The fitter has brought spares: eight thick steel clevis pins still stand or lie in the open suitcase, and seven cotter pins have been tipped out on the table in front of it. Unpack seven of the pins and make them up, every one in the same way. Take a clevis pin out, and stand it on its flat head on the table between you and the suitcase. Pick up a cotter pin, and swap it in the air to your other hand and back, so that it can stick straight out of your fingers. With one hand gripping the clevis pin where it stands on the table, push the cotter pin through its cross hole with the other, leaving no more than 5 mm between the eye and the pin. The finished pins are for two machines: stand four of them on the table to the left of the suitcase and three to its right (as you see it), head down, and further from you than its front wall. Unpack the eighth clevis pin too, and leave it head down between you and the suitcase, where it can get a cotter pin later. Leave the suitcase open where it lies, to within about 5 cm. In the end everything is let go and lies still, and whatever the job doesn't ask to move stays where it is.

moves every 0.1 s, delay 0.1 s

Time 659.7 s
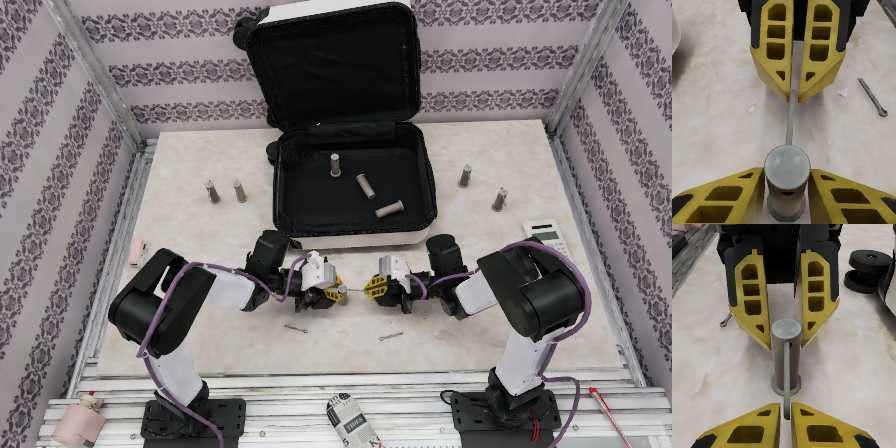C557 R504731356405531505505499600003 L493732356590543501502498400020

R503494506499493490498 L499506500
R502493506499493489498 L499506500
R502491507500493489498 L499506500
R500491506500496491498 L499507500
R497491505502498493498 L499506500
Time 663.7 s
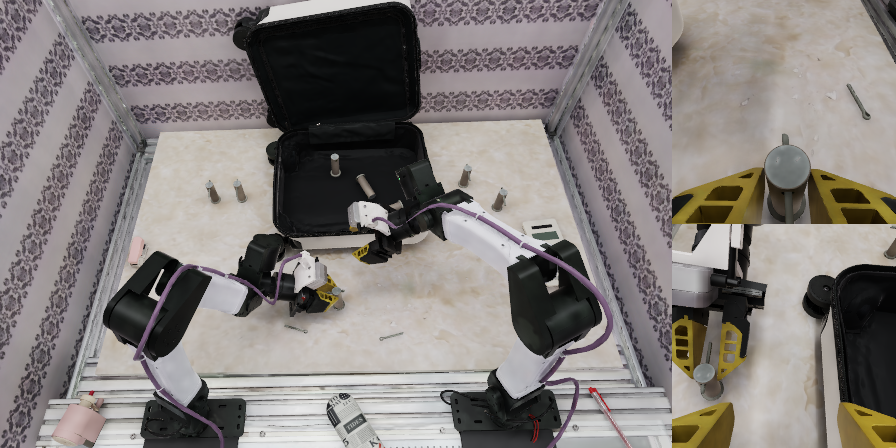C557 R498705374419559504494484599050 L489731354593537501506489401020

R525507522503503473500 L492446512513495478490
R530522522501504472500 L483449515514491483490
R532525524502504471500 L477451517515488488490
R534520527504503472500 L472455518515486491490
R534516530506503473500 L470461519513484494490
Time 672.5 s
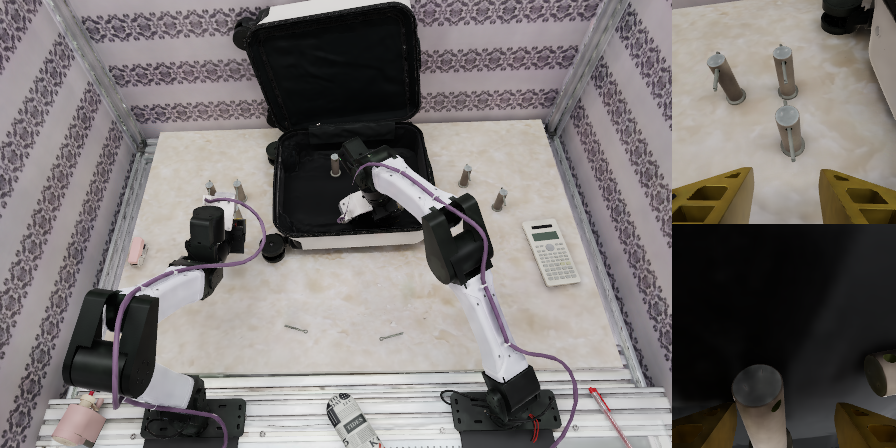C557 R520737414521593529466479592048 L428720395499555583599510494031

R499503493498499495500 L524478471493525511500
R499502493498499496500 L525473474495526511500
R499502492498499496500 L526469477496526510500
R500502492498499496500 L526468477496526510500
R499502492498499496500 L525469476495526510500
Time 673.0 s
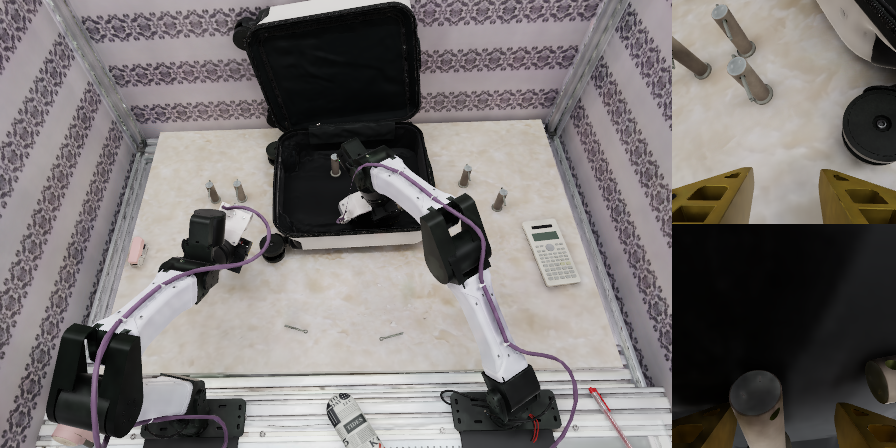C557 R519737414522593529465480591047 L434720383508571570591524465031

R499502493498499497500 L524473474495525510500
R500502495 L524475474495525510500
R501502497 L525481474494525510500
R502502498 L525484475494524509500
R501502499 L525489476494524509500
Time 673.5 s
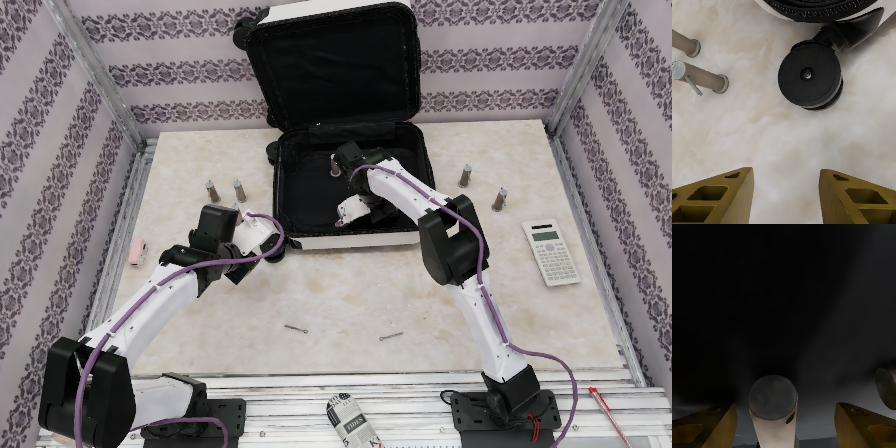C557 R519737413524593528464482591047 L441717372513583554571531437031

R501502499 L524493476494523509500
R501502499 L523497478494522510500
R501502499 L522499479493522510500
R501502499 L521500480493521511500
R501502499 L520499481493520511500
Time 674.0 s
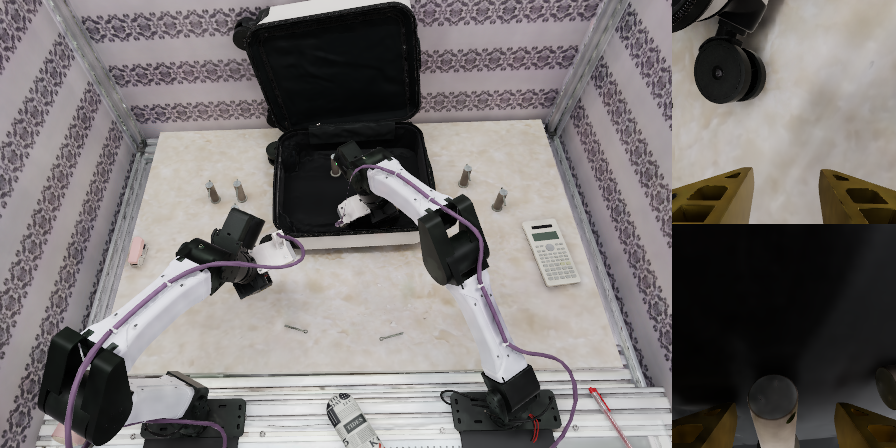C557 R519737413524593528464482591047 L449719362512592537544528415031

R501502499 L521499480493520511500
R501502499 L520499480493520511500
R501501499500500500460 L519500479492520511500
R501502499500500500460 L519501479492520511500
R501501499500500500473 L519502478491519511500
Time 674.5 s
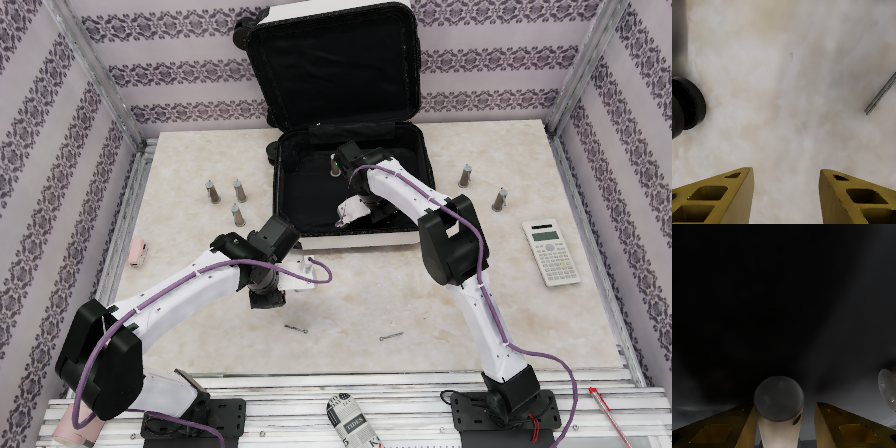C557 R519738412525593528464482591023 L457723353503598522514521403031

R500500500500500500481 L518503478491519511500
R500500500500500500481 L518502478491519511500
R500500500500500500481 L517502477491519511500
L514504480492516509500
L511505482493513507500
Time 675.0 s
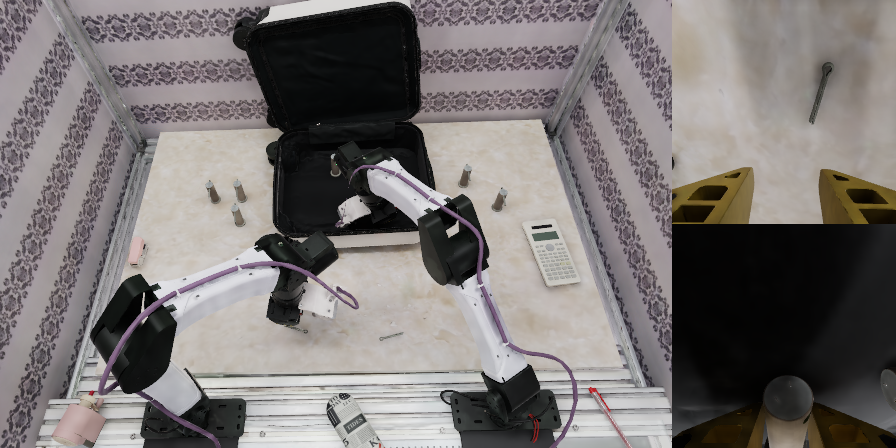C557 R519738412525593528464482591019 L465727344489599509485507401031

L506502489495508504500
L505502493497506502500
L505502495498504500500
L505501496499503500500
L505503496
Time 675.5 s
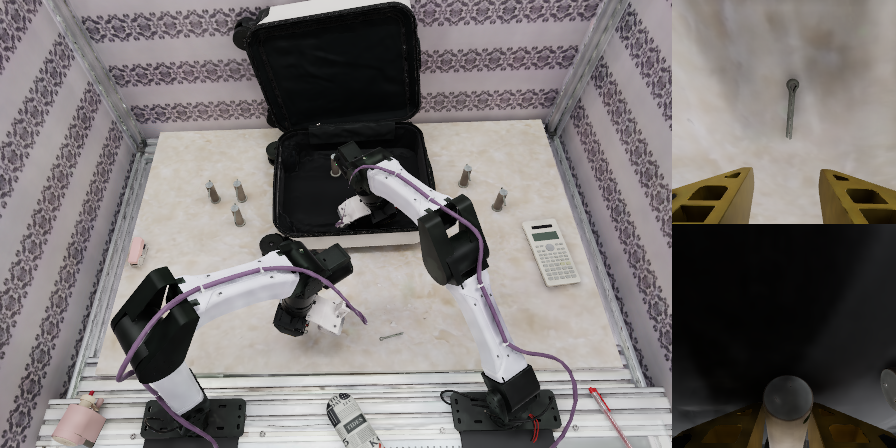C557 R519738412525593528464482591019 L466731340482598504475500403031

L505504497499502499500
L505502497
L505504498
L505505498500501497500
L505507499500501497500
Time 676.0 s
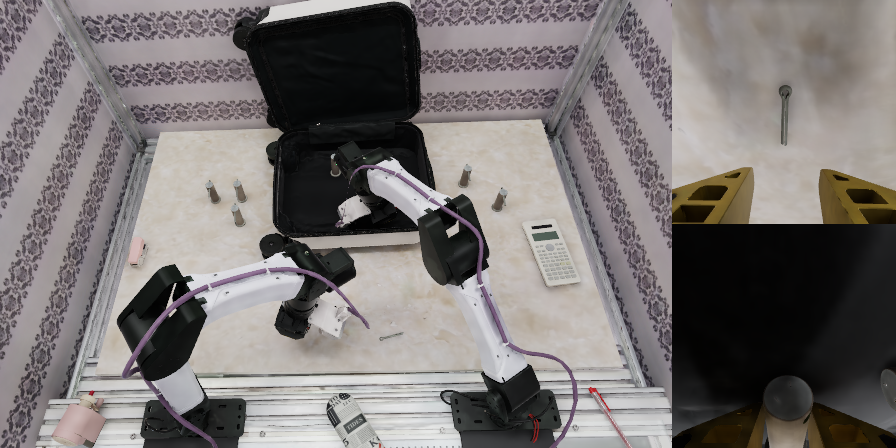C557 R519738412525593528464482591019 L466732339480598503473498404031

L505509499500501497500
L503508498
L503506497
L503504497500500497500
L503503498500500497500
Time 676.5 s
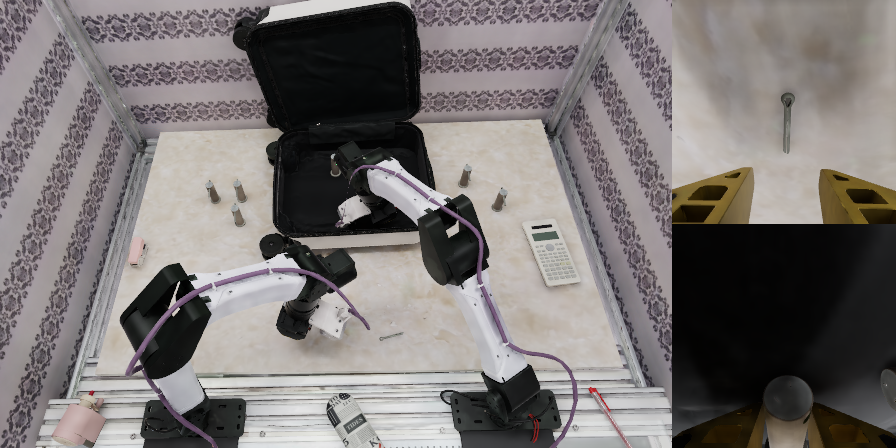C557 R519738412525593528464482591019 L467734340480598504473498404031

L503503497
L503503497
L502502497
L503500498
L503498499
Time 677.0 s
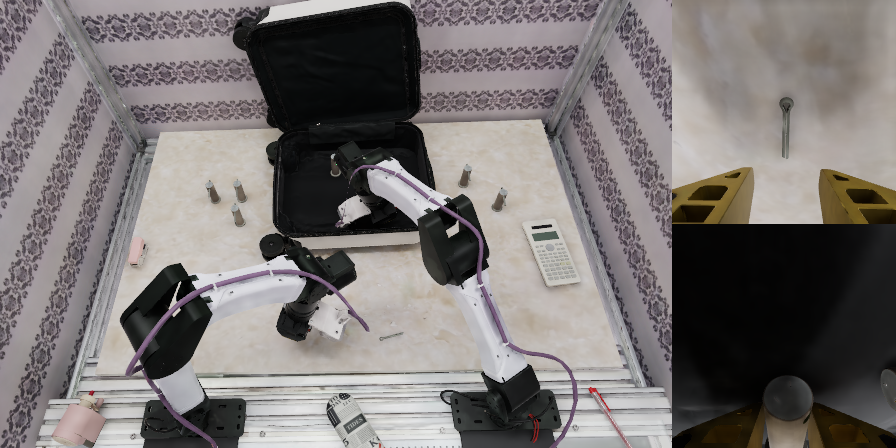C557 R519738412525593528464482591019 L467735339480598504473498404031

L502497500
L502497500
L501497499
L501497499
L501497500
L501497500
L501498500
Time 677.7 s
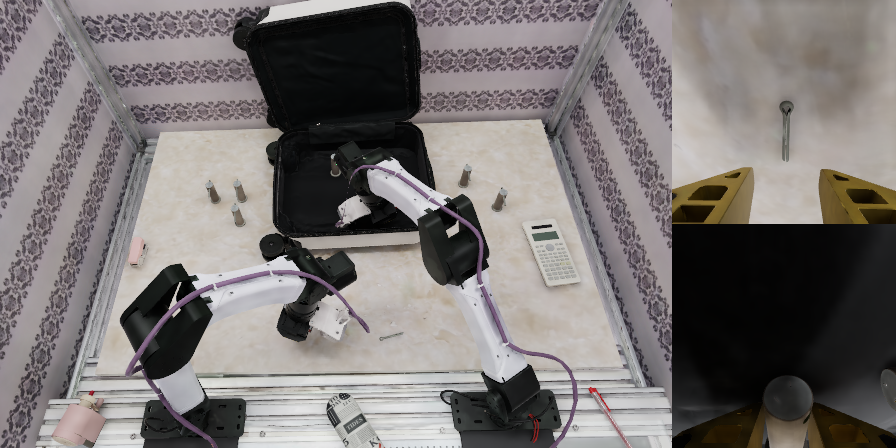C557 R519738412525593528464482591019 L467735339481598504472499404031

hold
hold
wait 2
R499492504502499502490 L499506500
R498482508503499503490 L499512501
R497483508503499503490 L499517501
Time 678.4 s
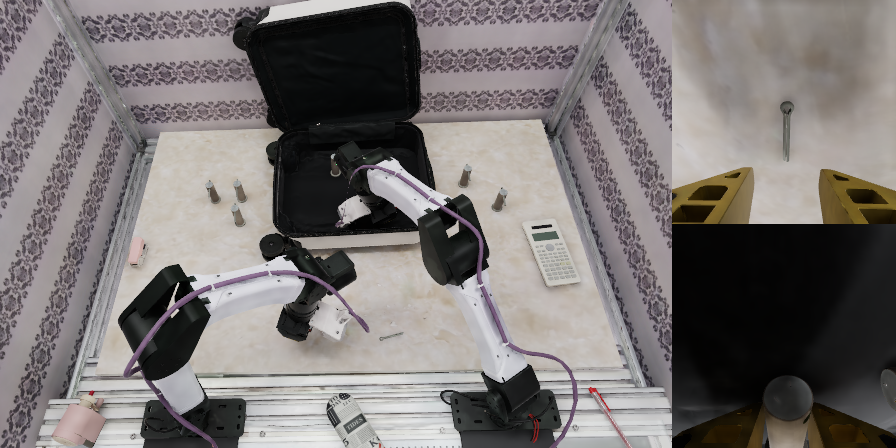C557 R519738412525593528464482591019 L467735339482598504472499404031

R497483508503499503490 L500519501
R496483508503499503490 L501519501
R496483508503499503490 L500520501
R495476510506500506490 L499520501
R494468512509502510490 L499520500
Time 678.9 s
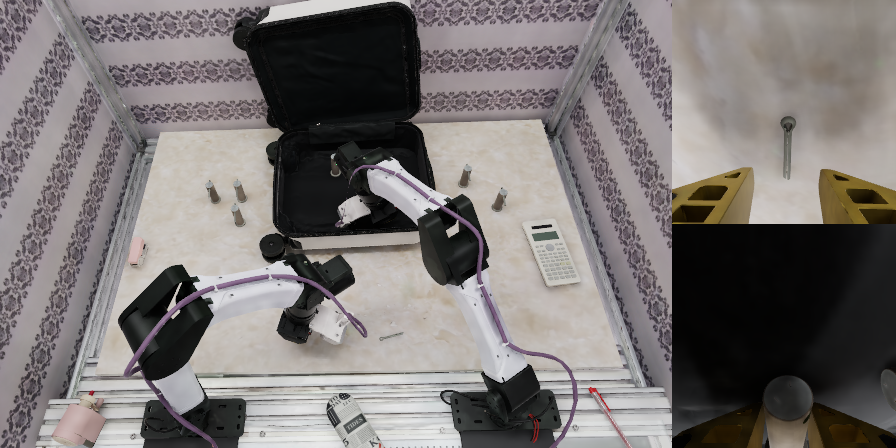C557 R519738412525593528464483592019 L468739339484599506472501404031

R492456516513504515490 L499520500498501503500
R491443520517506520490 L498520499498501503500
R490433521519509525490 L497520499498501503500
R489424523520510528490 L497520499498501503500
R490431522519508523490 L497517499498501503500
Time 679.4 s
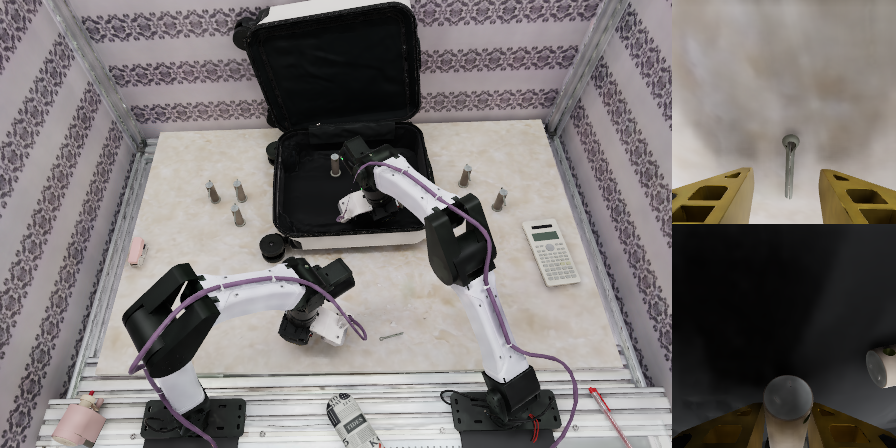C557 R519734413516595529470477593019 L468742340485599506472502404031

R490434519515509524490 L497514499498501503500
R490439514511510526490 L497512499498501503500
R490439511507511529490 L497512498498501503500
R490432510505512532490 L496512498498501504500
R490423509505512533490 L496512498497501504500
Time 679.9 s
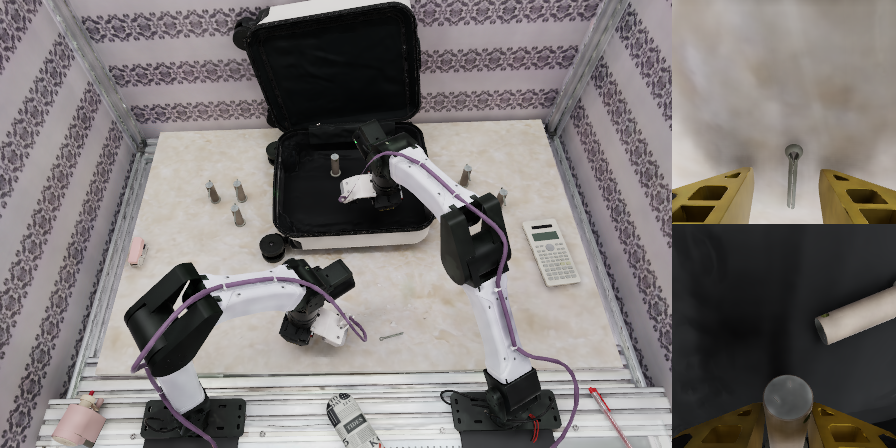C557 R518727415500596529487471595019 L468743340485599506472502404031

R489426509508509527490 L496509498498500503500
R488426506507508527490 L497507499
R486427503506508529490 L497507498498500502469
R486424503504509532490 L497507498498500502469
R489429505507507527490 L498507499499501502489
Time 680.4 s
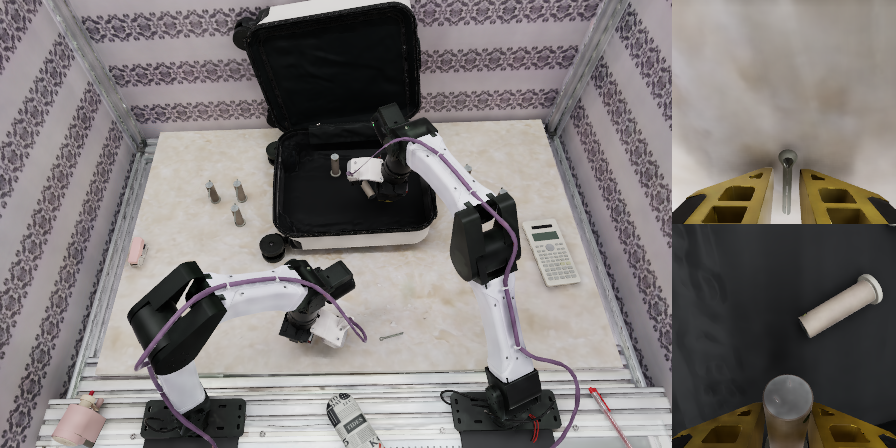C557 R518719414481595523507478597019 L468744339484599505472501404007

R489426505507508528490 L498505499
R487424503506508530490 L498505499
R486429503507506526490 L498505500
R486426503507506528490 L498497500500499501498
R487430504509504523490 L498497500
